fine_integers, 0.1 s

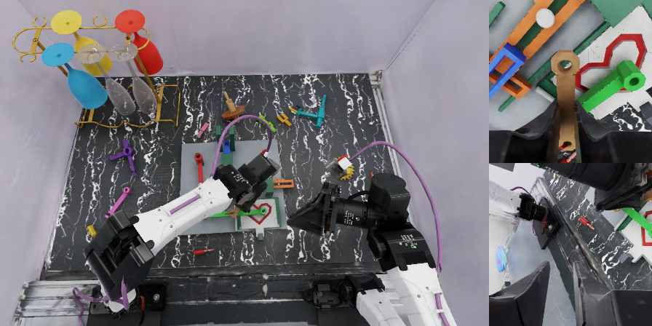R 177 -129 234, 26 93 -27, 52 -37 -77, 25. L 255 -18 64, 19 -21 -96, -67 -75 3, 14. Camera 73 -3 839, 37 -2 -93, -2 -100 1
17654,-12864,23389,-18584,-3504,-6365,2456,25511,-1769,6373,27969,-10613,3852,1383

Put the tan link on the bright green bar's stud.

17654,-12864,23389,-18584,-3503,-6365,2391,25889,-1483,6657,28211,-10916,3812,0
